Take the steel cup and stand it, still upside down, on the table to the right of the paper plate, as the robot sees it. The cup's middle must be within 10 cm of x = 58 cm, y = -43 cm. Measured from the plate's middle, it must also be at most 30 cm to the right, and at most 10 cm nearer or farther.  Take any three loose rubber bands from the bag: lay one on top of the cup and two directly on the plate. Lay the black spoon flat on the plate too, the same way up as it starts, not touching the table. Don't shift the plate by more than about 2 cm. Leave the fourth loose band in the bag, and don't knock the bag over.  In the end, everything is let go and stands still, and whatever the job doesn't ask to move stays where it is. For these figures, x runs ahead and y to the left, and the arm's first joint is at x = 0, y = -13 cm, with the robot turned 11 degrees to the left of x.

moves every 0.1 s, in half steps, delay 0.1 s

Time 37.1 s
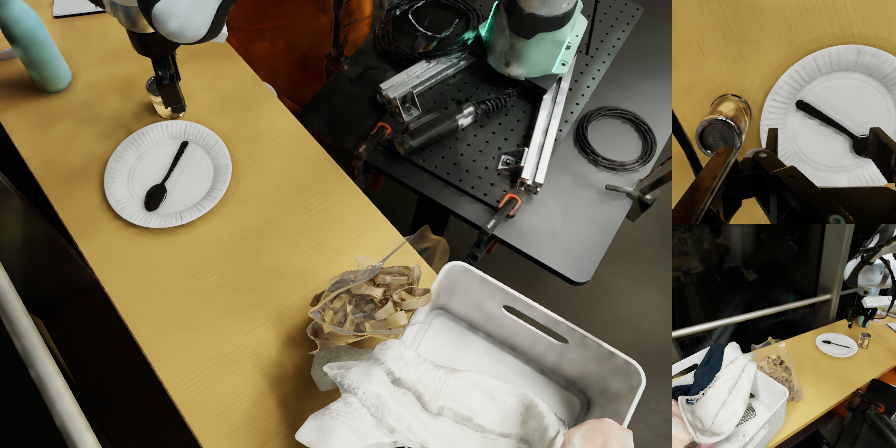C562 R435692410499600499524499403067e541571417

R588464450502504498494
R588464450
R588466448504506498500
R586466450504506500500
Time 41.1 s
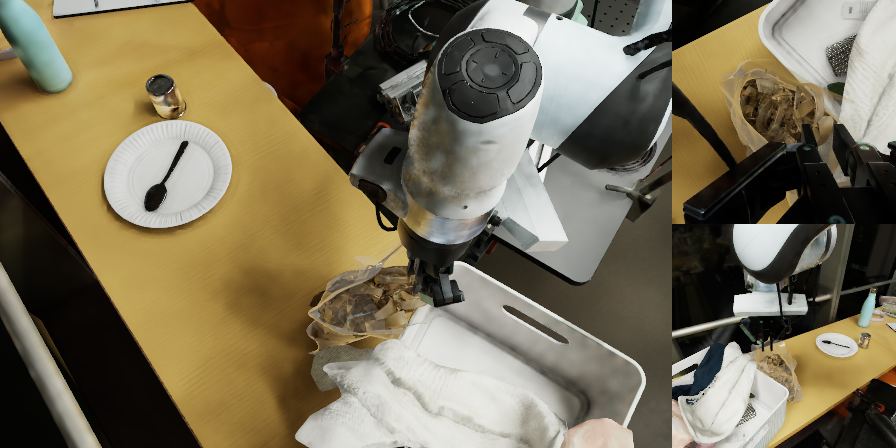C562 R523664318499600498522498403020e577555418

R504524498504506500500
R504526498504506500500
R502526498504506500500
R502522500504506500500
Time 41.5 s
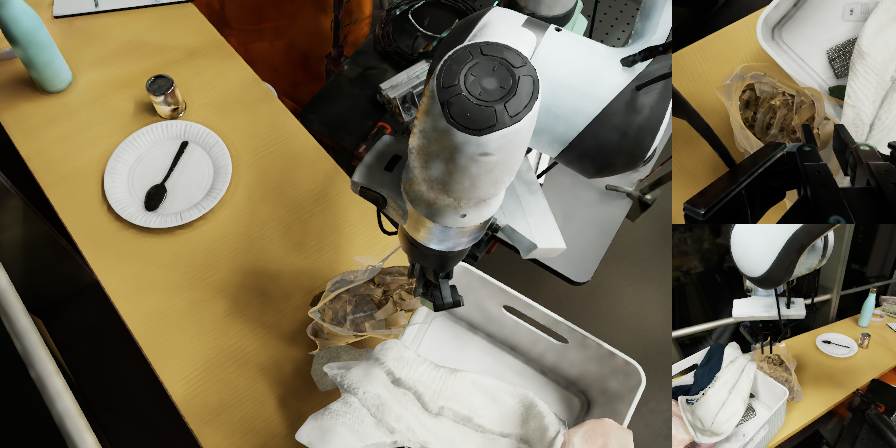C562 R523666318500600499522499402020e578556417

R502518500
R502512500
R502508500
R502508500
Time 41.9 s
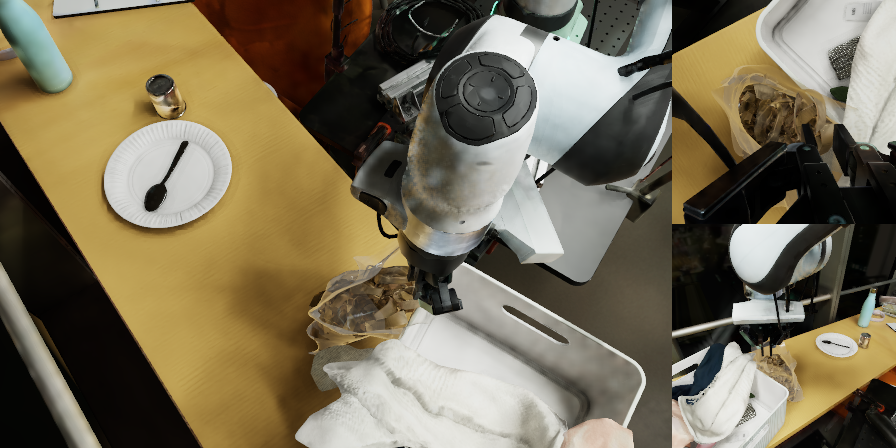C562 R523667318500600500521500402020e578557416

R502506500
R502506500
hold
hold
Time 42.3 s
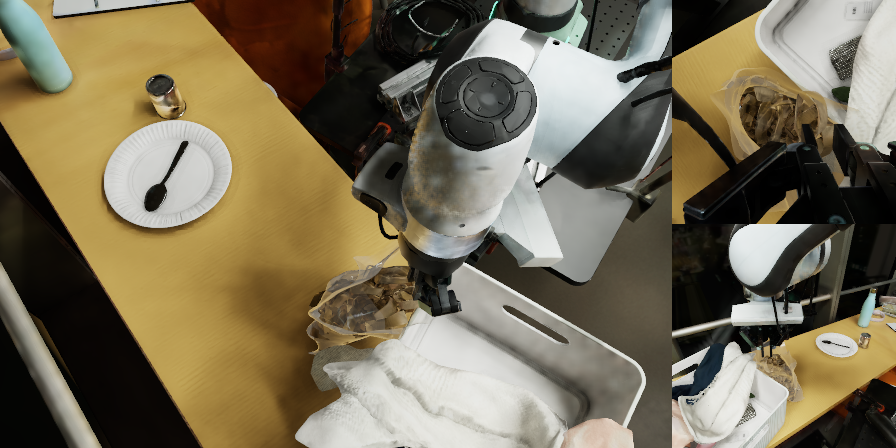C562 R523668318500600500519500402020e578557415

hold
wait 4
R500502502496498506500
R500504502489498509500
R502510502481498521500
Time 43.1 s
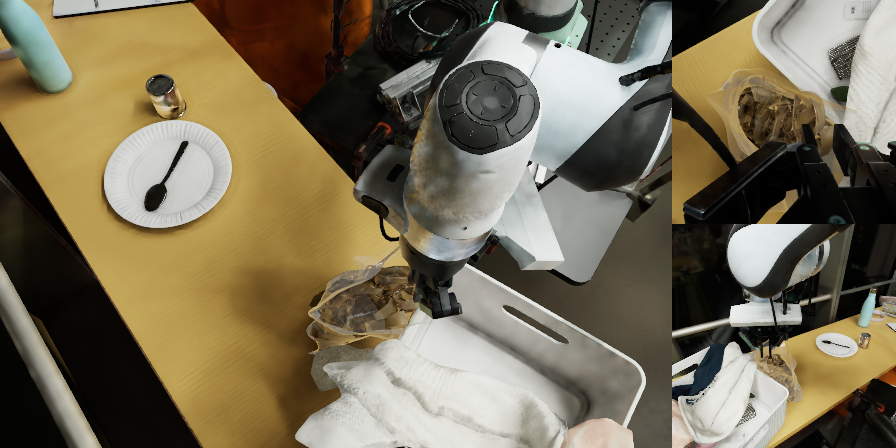C562 R523669317498600499519499402020e578557415

R501514508476496528500
R509514517472494530500
R515510521470494530500
R516510525474494522500
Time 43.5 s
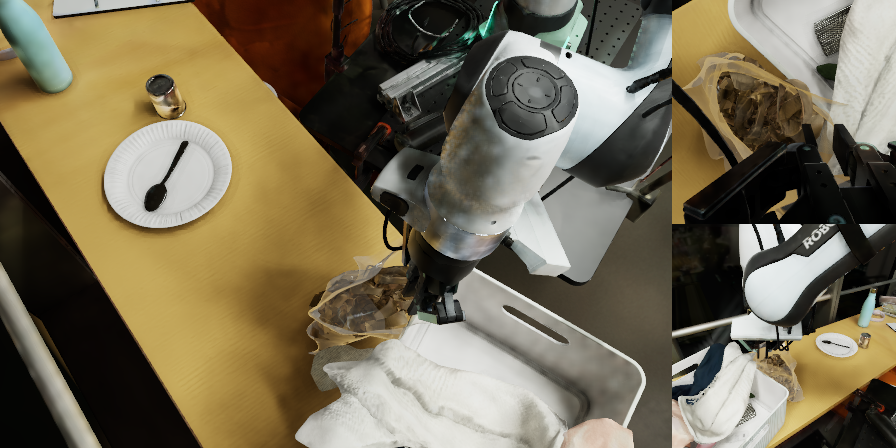C562 R522672314482598487521491403020e579556418

R518510527481494515500
R517516523487494507500
R513522519492496503500
R509520517494496502500
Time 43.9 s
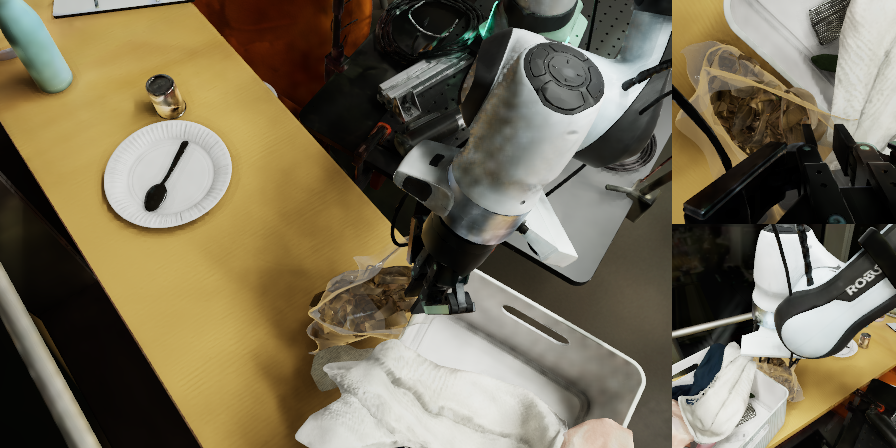C562 R523675316477595480523485404020e580554420

R507518513
R505512510
R503508508
R504506506
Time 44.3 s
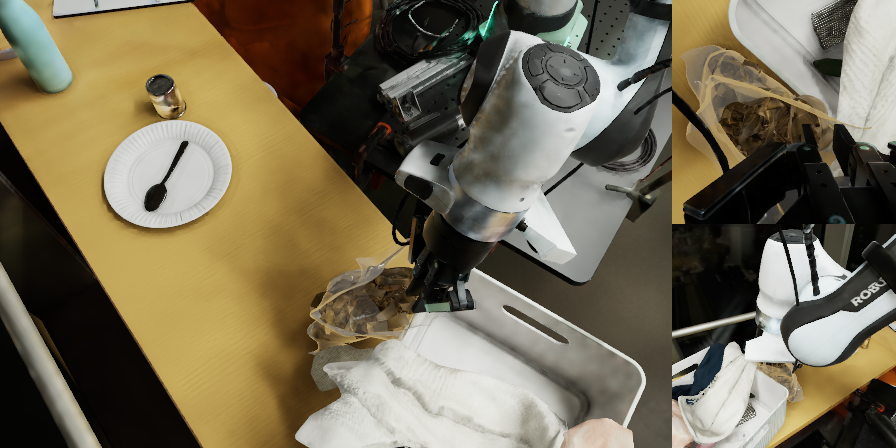C562 R524677317477595479523484404020e580554420

R504506506
R504506506
R504504506
R502502506500498502480
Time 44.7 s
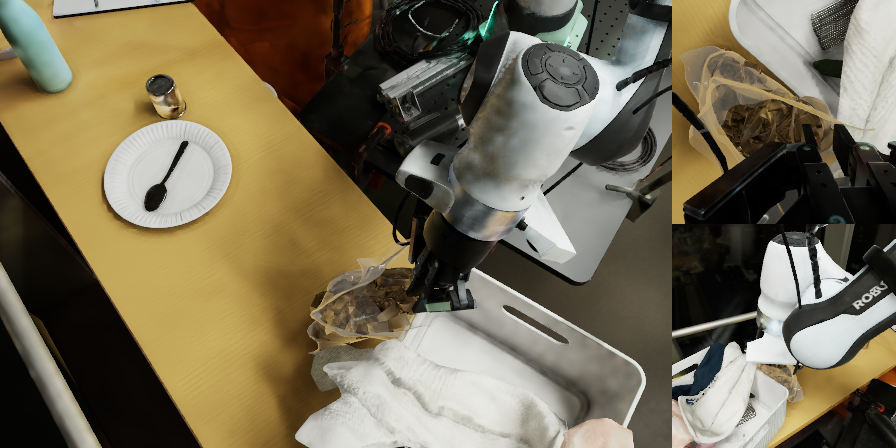C562 R524677317477595478524483404020e580554420

R502500504500498502480
R502498504500498500482
R500498502500500500491
R500496502500500500495
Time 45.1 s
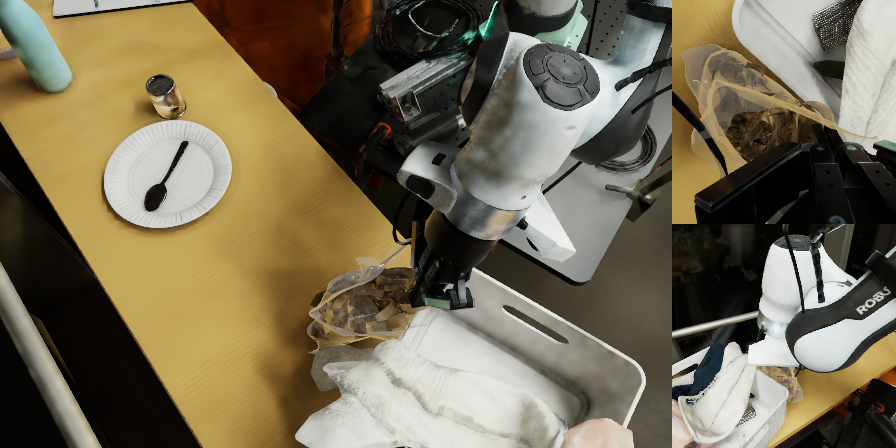C562 R524678317476595478525484405005e580554420

R500496502
R500496502
R502496502
R502496502
hold
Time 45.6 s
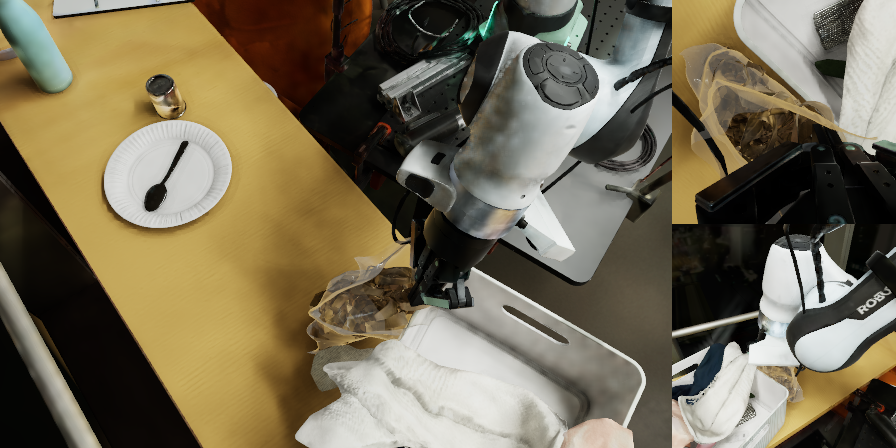C562 R524678317476594478525484405004e580554421

hold
R502486500
R502476500
R502470500
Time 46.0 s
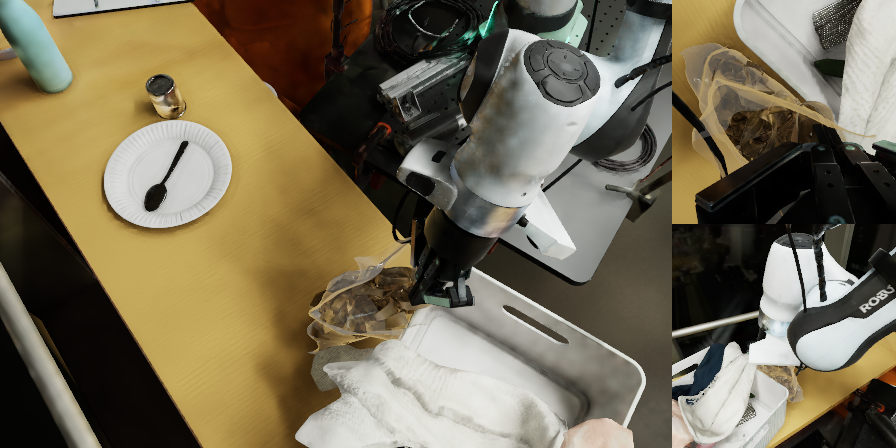C562 R524676317476594477525483405004e580554422

R502468502
R502474504
R502478504
R500488504
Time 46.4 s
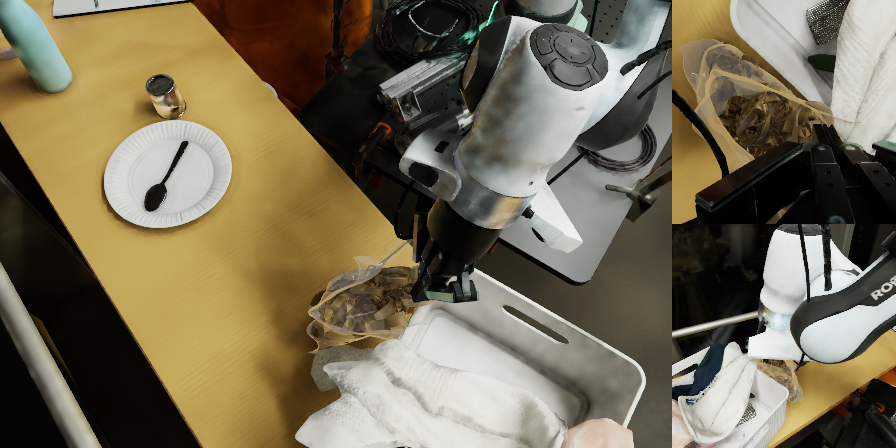C562 R524672317476594476525482405004e579553424

R500494504
R498498504
R498500504
R498502504
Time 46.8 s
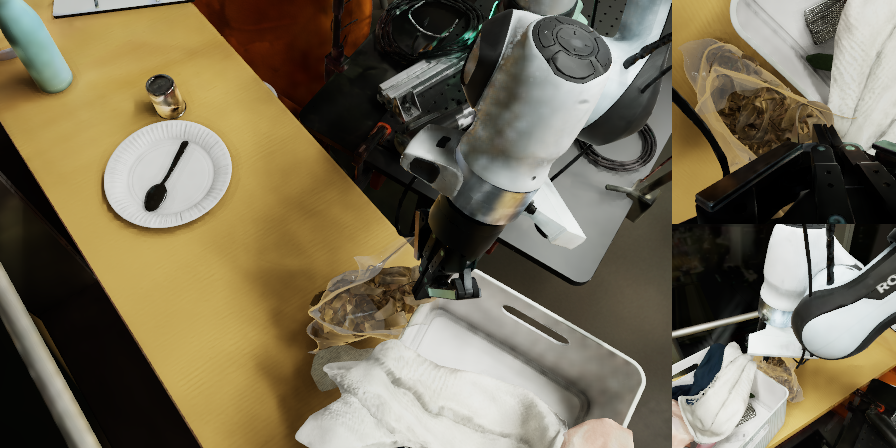C562 R524671317476594476525482405004e579552425

R498500504
hold
R496498498
R496498496
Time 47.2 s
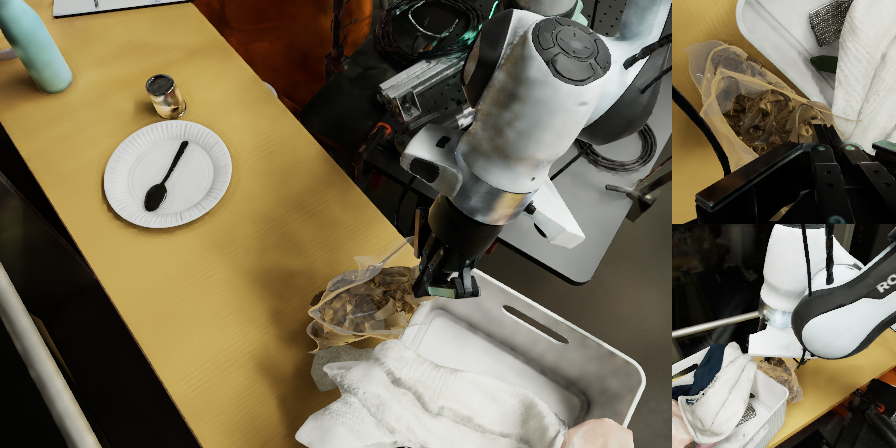C562 R524671318477595477525483405004e579552425

R496498496
hold
hold
hold
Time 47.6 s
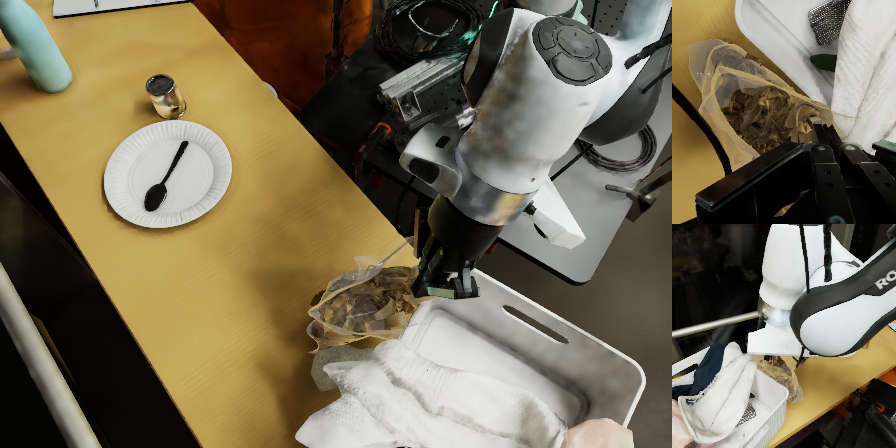C562 R524671318476595478525484404004e579552425

hold
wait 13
R500472500
R500442500
R495408510
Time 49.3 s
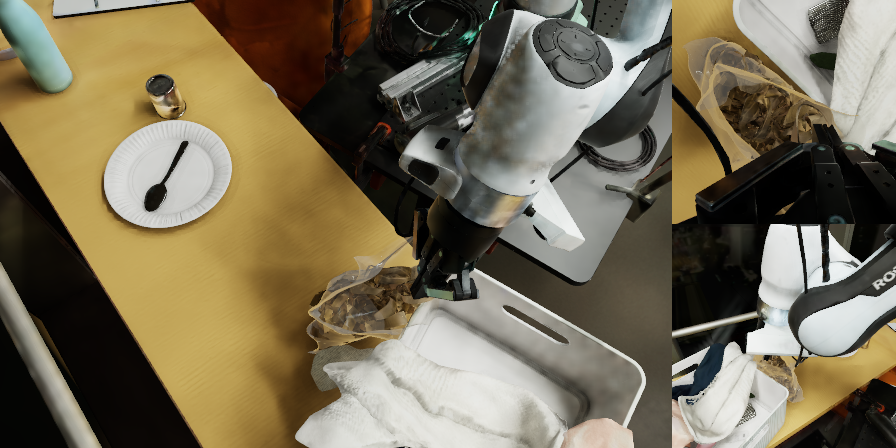C562 R523670317476594478525484404004e579552426

R493382522
R477408549
R463446570
R454484583
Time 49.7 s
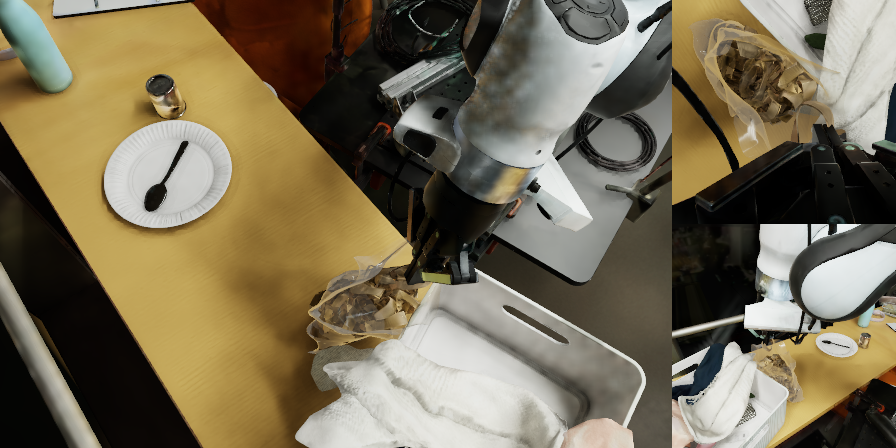C562 R520657318475594478524484404004e577550432

R452510589
R454520589
R456522583498494498497
R457520579496494498497
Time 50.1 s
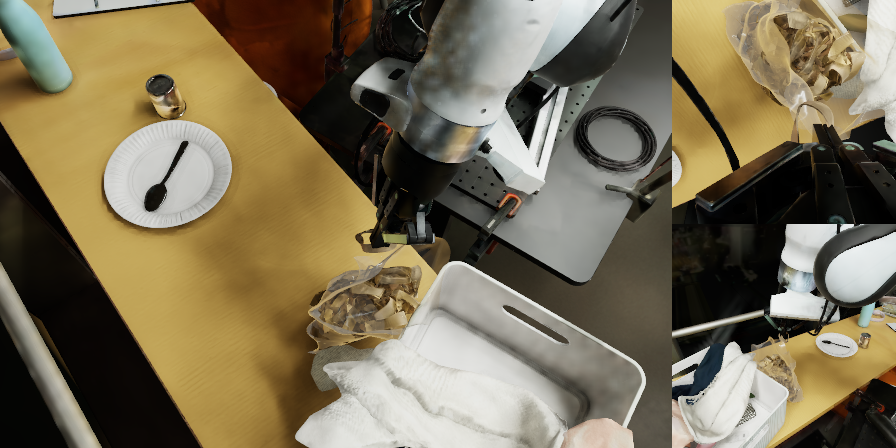C562 R509659331475595481522486403004e574549439

R457520577494492498497
R457518575494492498497
R457518575494492500497
R457518573494494498497
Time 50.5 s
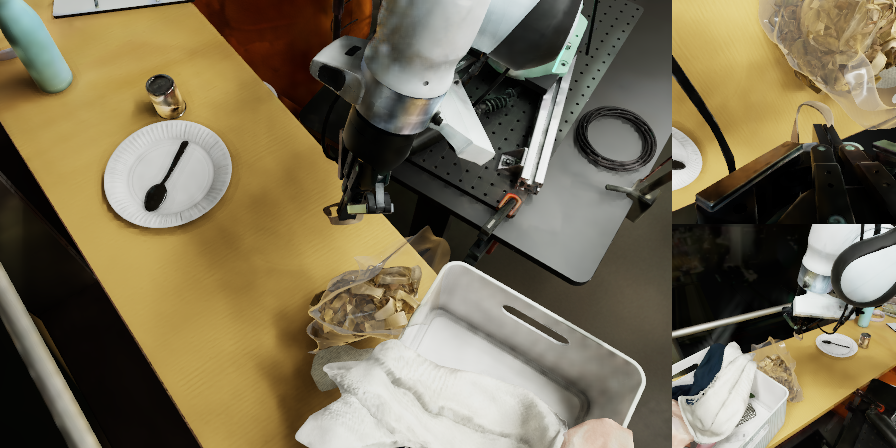C562 R500662341475595481522487403004e572549442

R459518571494494498497
R459518571492494497497
R459520569492494497497
R459520567492494497497
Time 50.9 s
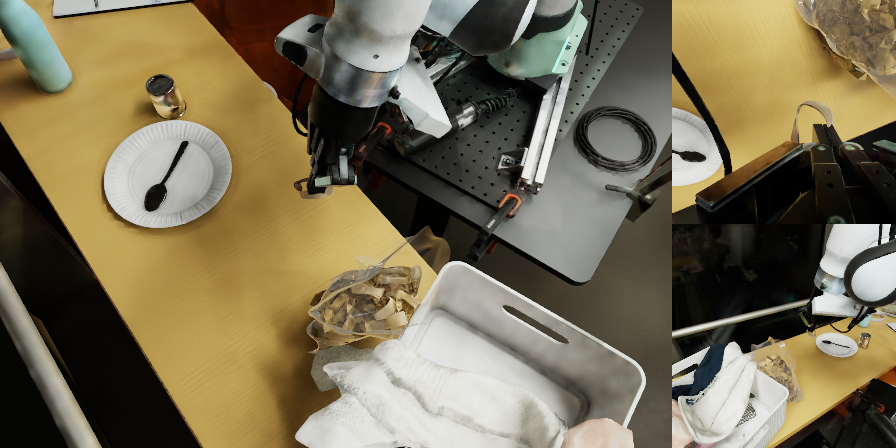C562 R490665352475595482522487403004e571549445

R459520567492494497497
R457520567492494497497
R456522565492496499497
R454524565494496500497
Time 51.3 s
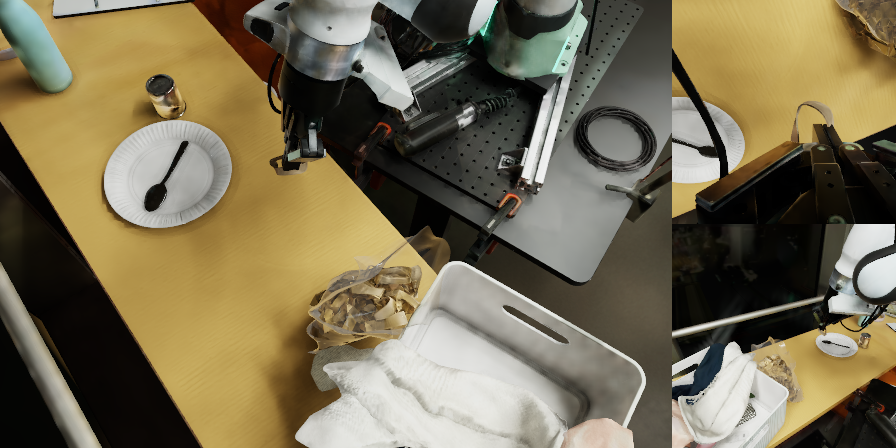C562 R481668364477595480523486404004e569549446

R451526567494496502497
R448530565496496502497
R446532567
R444532566
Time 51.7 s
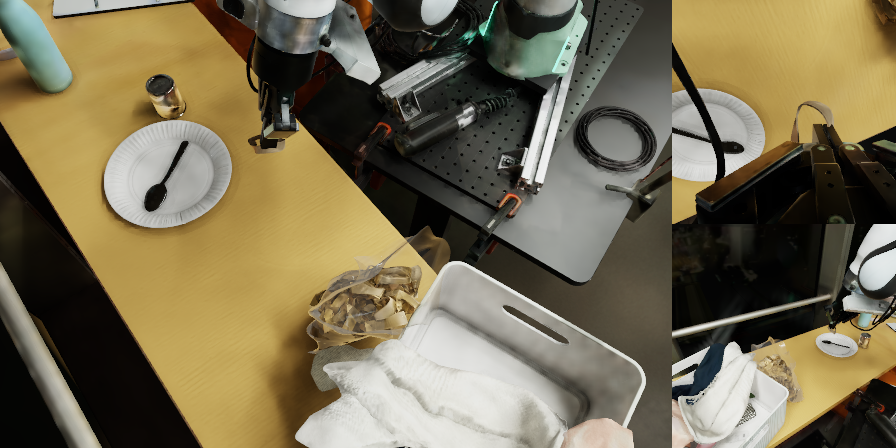C562 R473671375478595478523483404004e568549445

R442530564500496504497
R436528564502496506497
R431528568504496506497
R429530569506498506497
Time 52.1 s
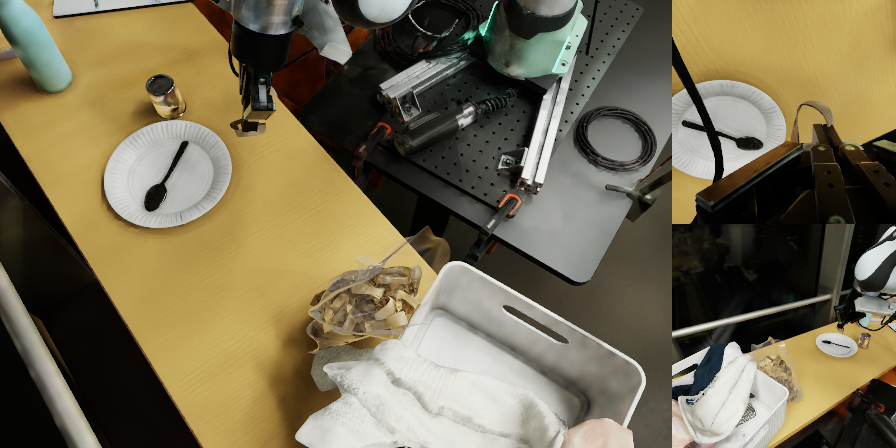C562 R464674385478595476523481405004e567550439

R431532570506498504497
R435534568
R438534566
R437534568
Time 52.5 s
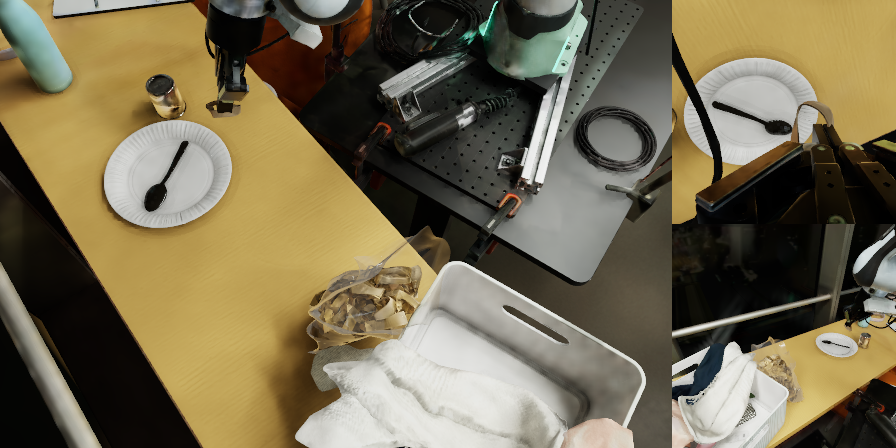C562 R455677394476594477523483404004e565553432

R435532568
R438532566
R436532564
R436534564
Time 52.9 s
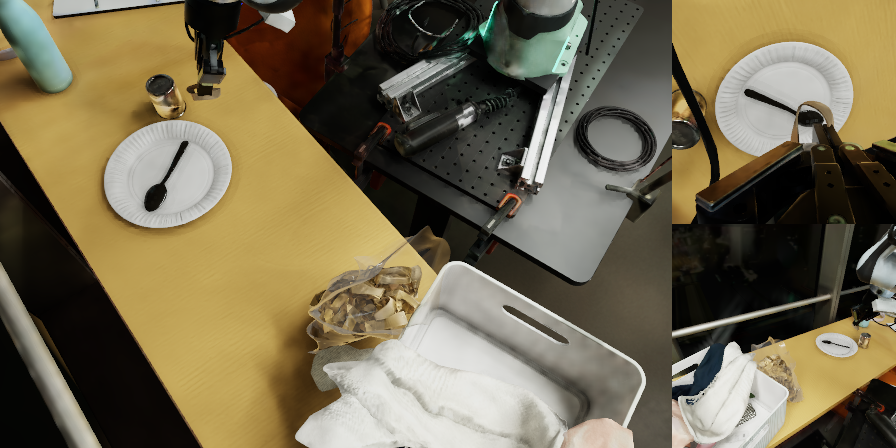C562 R445681407476595478523484404004e558557427

R436534562
R434536564
R434538564
R434538562
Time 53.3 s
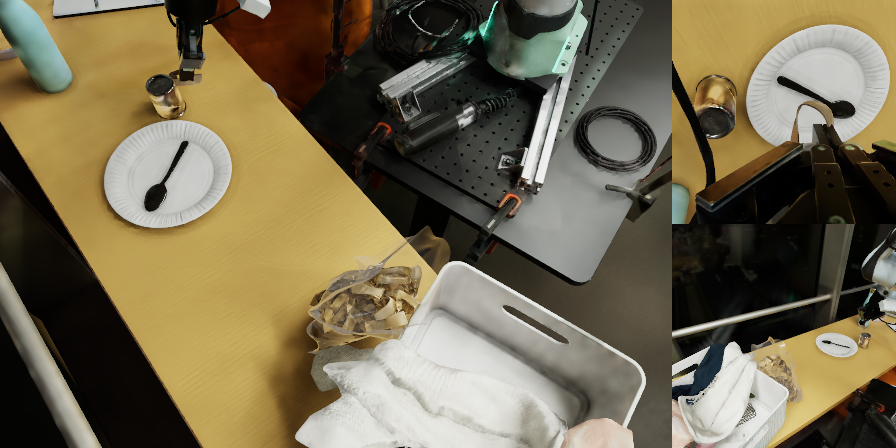C562 R436685417476595479524485404004e550561424

R432540562
R432542562
R432544560
R438548554
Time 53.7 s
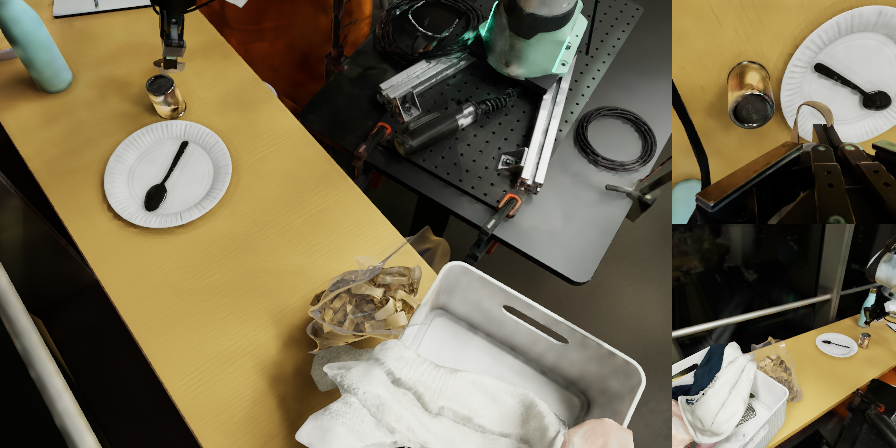C562 R427690427476595479524485404004e542567423

R447550545
R456548533
R464542524
R471536518
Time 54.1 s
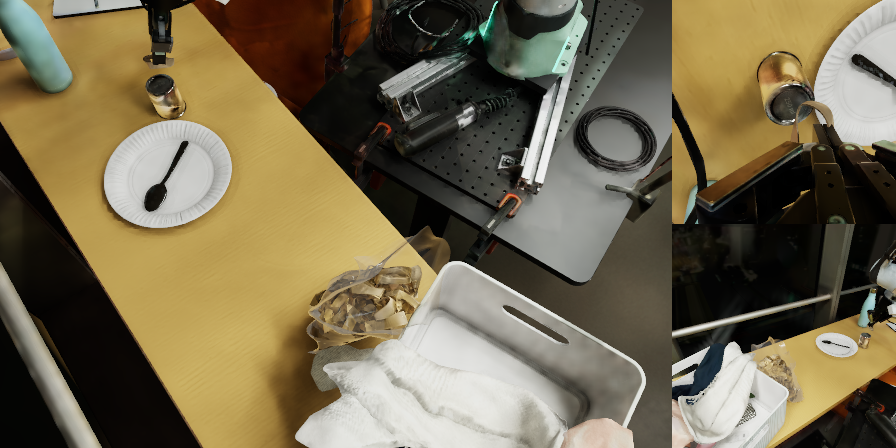C562 R421696434477595480524485404004e534573423

R479522511
R486520505
R490518499
R494520498
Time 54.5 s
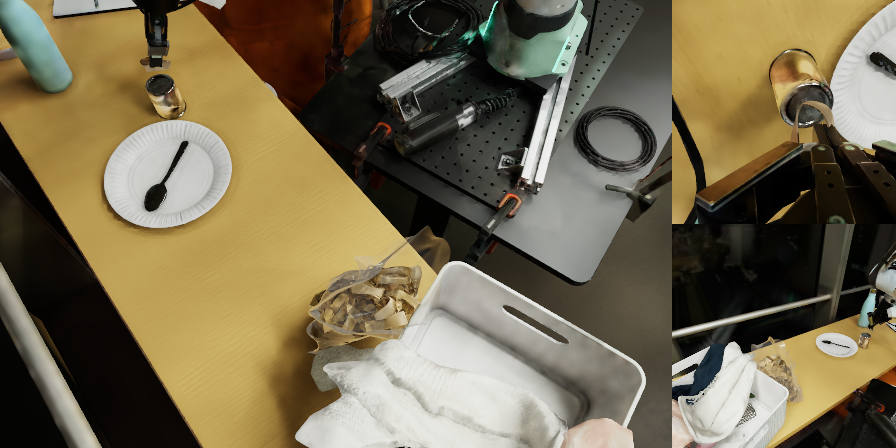C562 R419699435477595480524486404004e531576423

R494522498
R494516502
R494516502
R494516504
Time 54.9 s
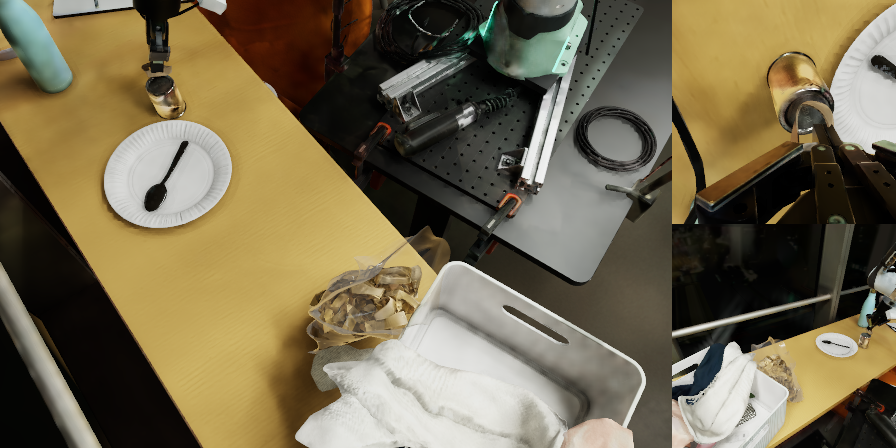C562 R419702435478595480524485404004e530578423

R494512502
R494508504
R494504504
R494502504
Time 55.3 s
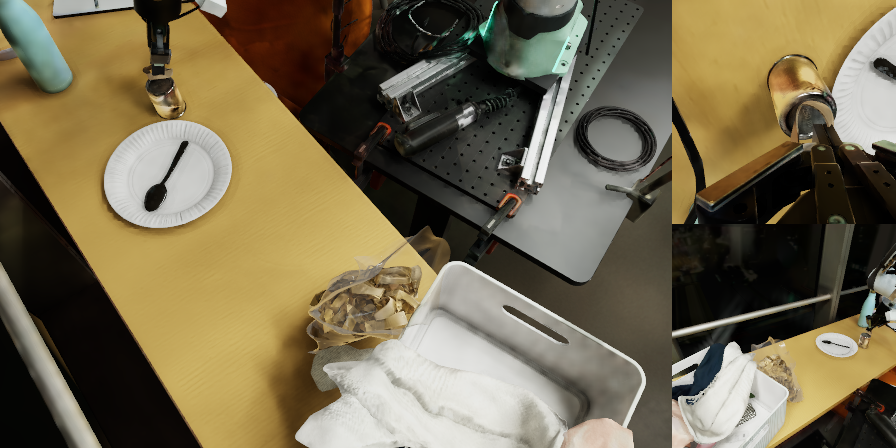C562 R419704435478595479524485404004e529578423

R494502502
R496502504
R496500504
hold
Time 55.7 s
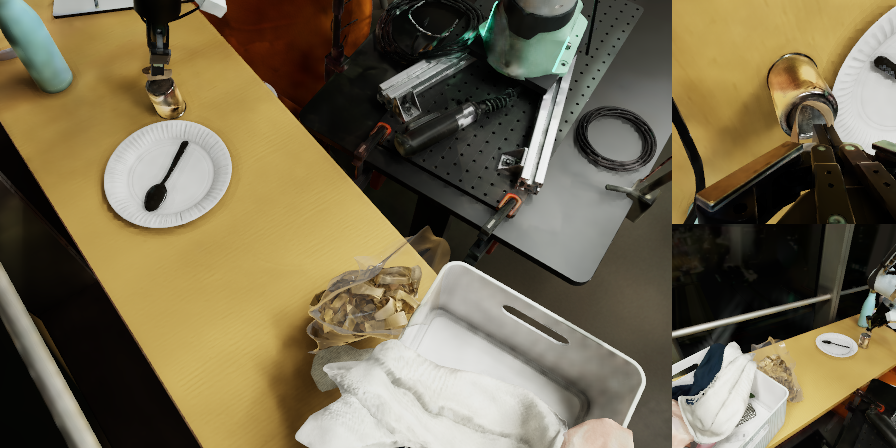C562 R419704435477595478525484404004e529579424

hold
hold
hold
hold
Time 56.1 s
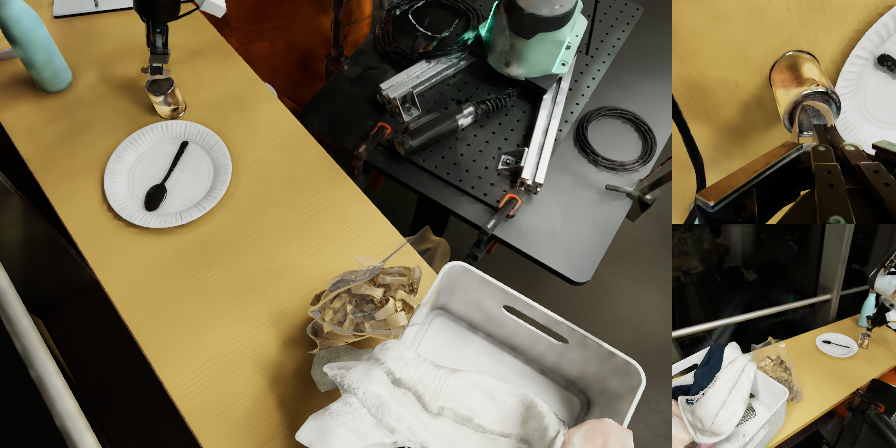C562 R418704435477595478525484404004e528579424

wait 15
R504500500
R504500500500500498515
R504500500500500498515
R504498502500500498514
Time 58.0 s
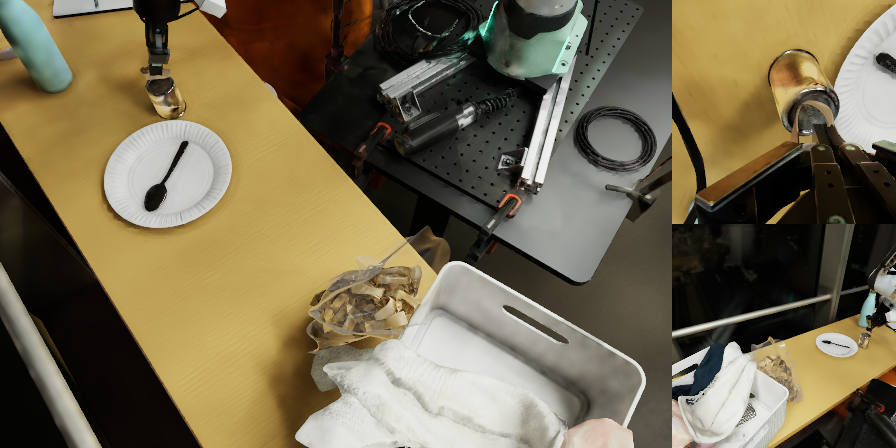C562 R418704435476595478525484404013e529578424

R502498502500500498505
R502470500
R504442498
R519424479
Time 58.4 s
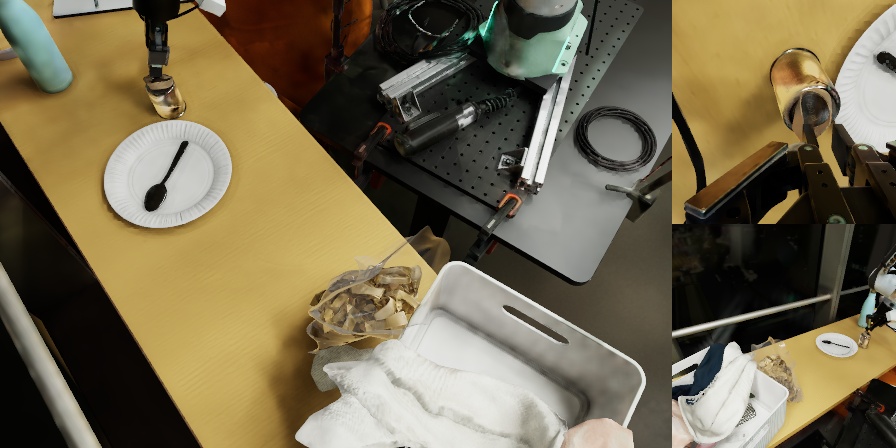C562 R418702436476595479525485404019e530577424

R539416458
R558432438
R571452427498496496500
R573468427
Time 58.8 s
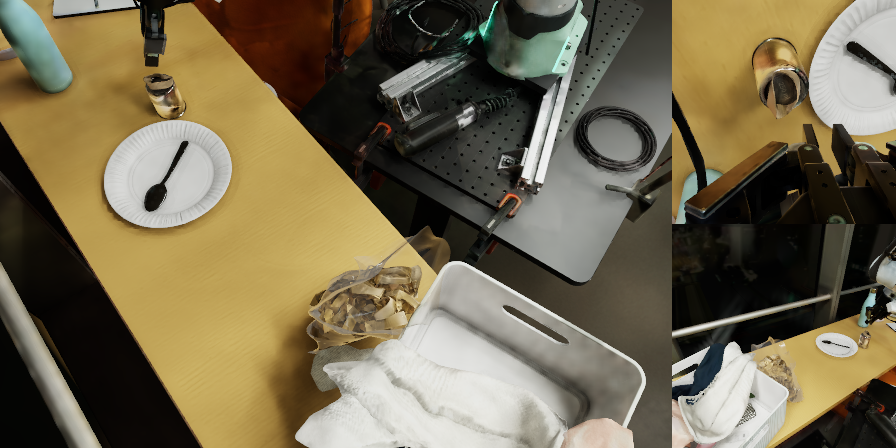C562 R422690428476594477526484405019e537570424

R571476433
R566478436
R562476440
R562472440502500500500
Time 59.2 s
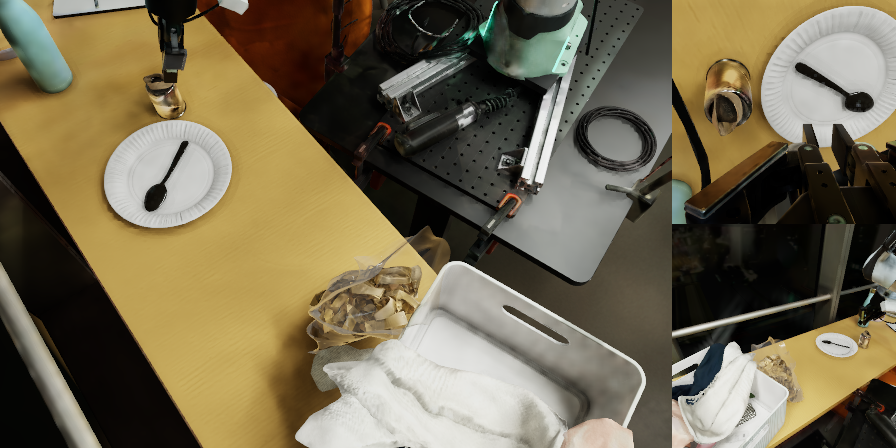C562 R431688417478595477527483405019e545565424

R560470438
R558470440502498500500
R558468438
R558468438
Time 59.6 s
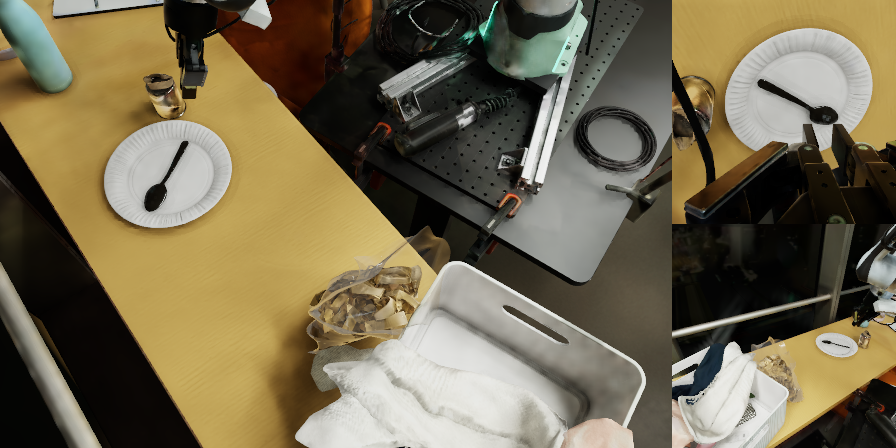C562 R442684405479595477528483405019e553559425

R556468438502500502500
R556468438
R554468435502500504500
R552470437
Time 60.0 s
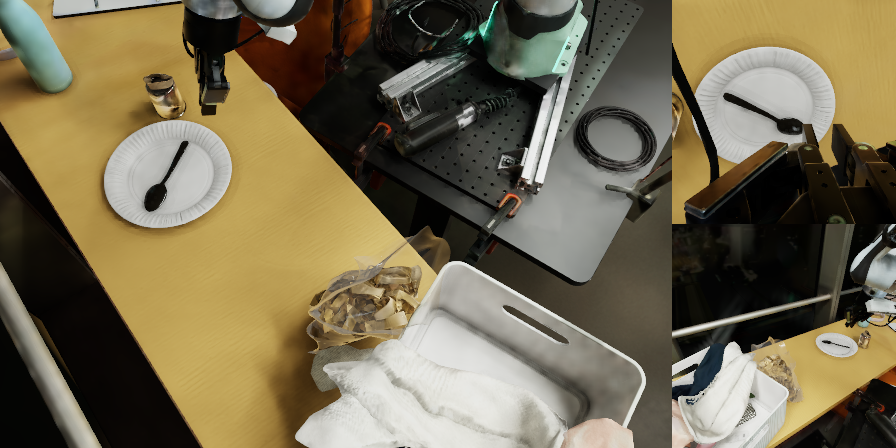C562 R451681395479595478529484406019e560555428

R552468437502498504500
R552468435
R548468437
R548466435
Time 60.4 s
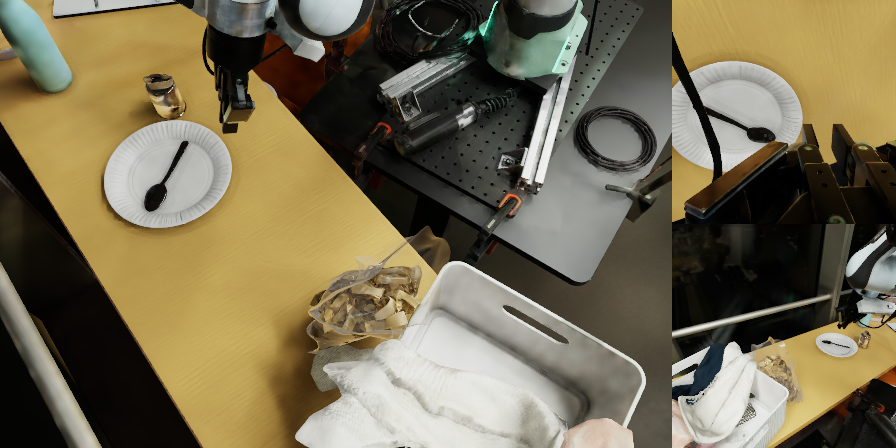C562 R461678384480595478531485406019e565553432

R548466435500500502500
R546468437
R546466435
R546468435
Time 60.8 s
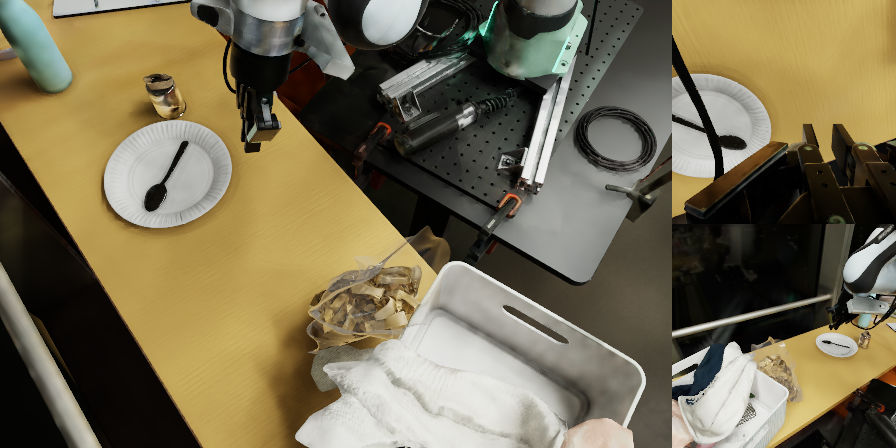C562 R470674373480596479532486406019e568551436

R544468435500500504500
R544468435
R545468433
R545468433
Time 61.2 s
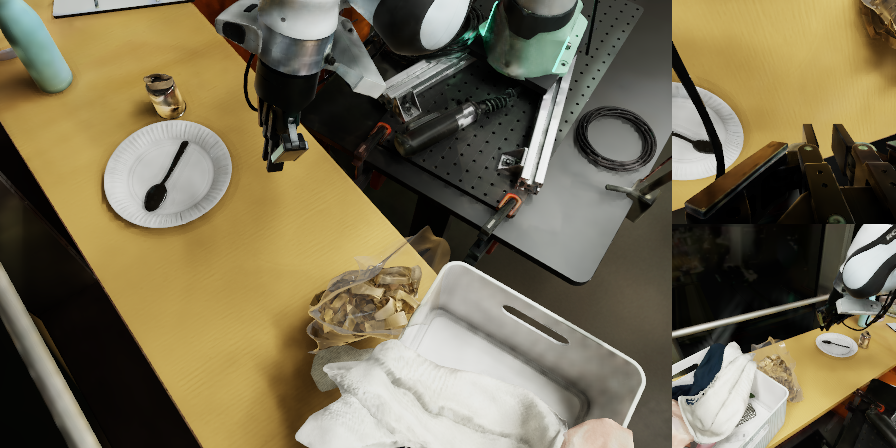C562 R477671364480595478533486407019e569550439

R547468431500500500500
R549470431
R547470433
R543468431504500500500
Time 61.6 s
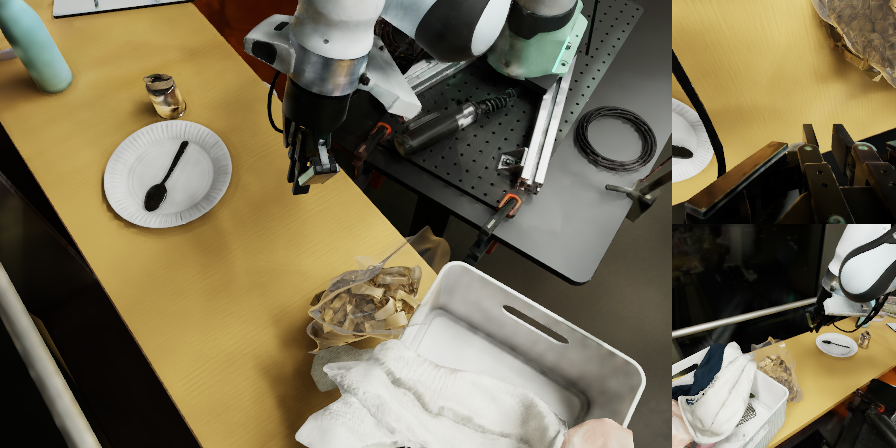C562 R488668352480595476534484407019e571549441

R541466429
R539466430
R539468428506500502500
R537472426506500502500
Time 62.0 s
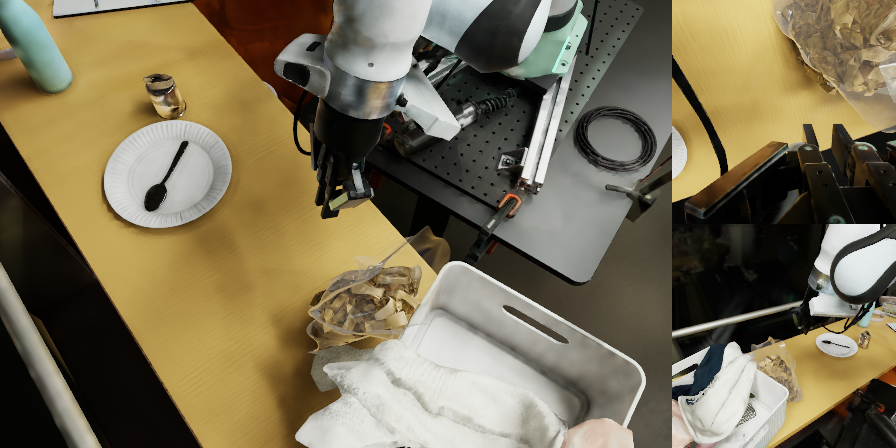C562 R497664341481595476535483408019e572549440

R535474428506500502500
R533482424508500503500
R531492422508500505500
R527500418510502505500
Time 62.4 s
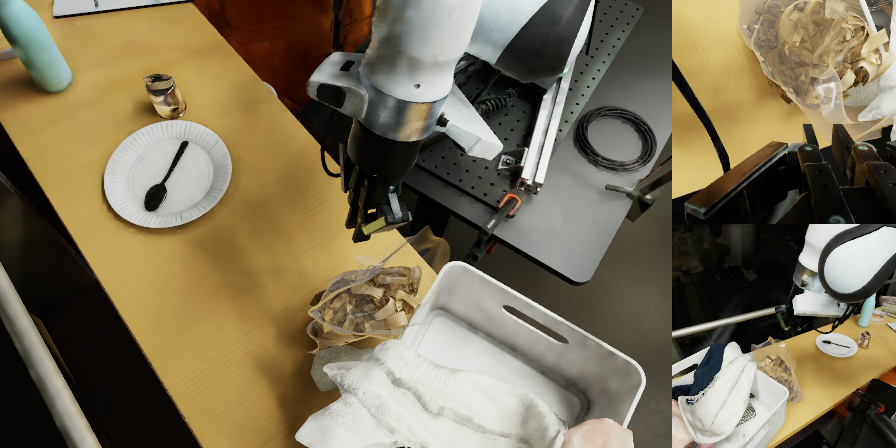C562 R507660331483595475537482409019e574549437

R521520417510502505500
R515534421510504505500
R507542428508504505500
R500542436506504504500
